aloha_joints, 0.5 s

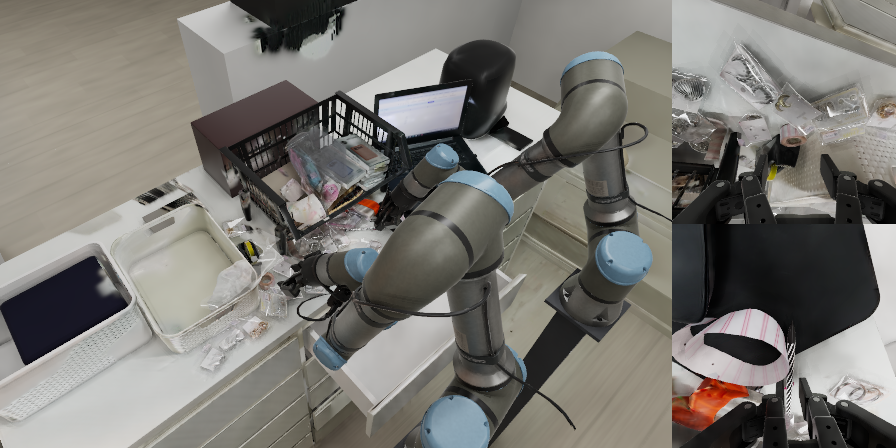R joints -58 -118 -123 -1 100 161, 557 -58 463, 29 39 -87, -81 59 0, 19. L joints -81 -111 -140 28 97 -187, 546 290 523, 67 24 -70, -33 94 0, 58. Camera -67 642 1538, 50 -42 -76, -65 -76 0
[-1.416, -1.934, -2.449, 0.484, 1.693, -3.269, 0.66, -1.013, -2.052, -2.140, -0.018, 1.747, 2.805, 0.21]

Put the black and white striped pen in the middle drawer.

[-1.416, -1.934, -2.449, 0.484, 1.693, -3.269, 0.66, -1.013, -2.072, -2.128, -0.011, 1.752, 2.796, 0.00]
